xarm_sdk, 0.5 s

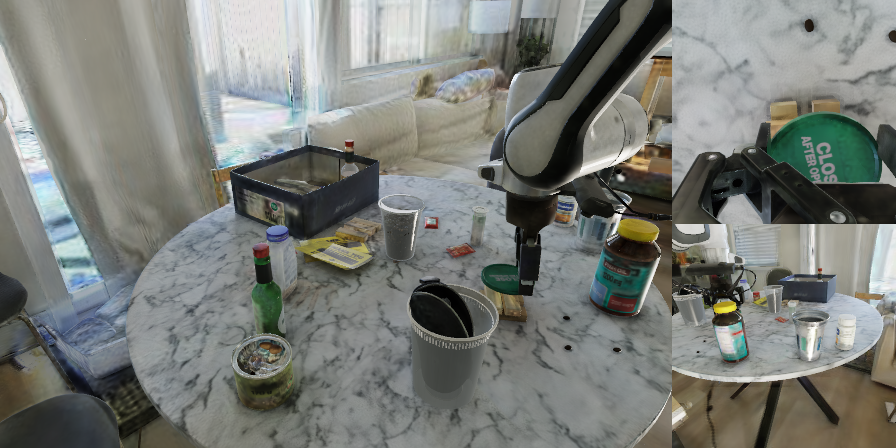R 421 -117 71, -8 -5 -100, -56 83 0, 79. Camera 122 503 499, 72 -53 -45, -61 -79 -3
arm.set_servo_cartesian([421.0, -116.9, 71.3, 179.8, -5.1, -145.6])
arm.set_gripper_position(760)

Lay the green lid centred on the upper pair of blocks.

arm.set_servo_cartesian([425.6, -118.4, 66.1, 179.8, -5.2, -147.5])
arm.set_gripper_position(373)
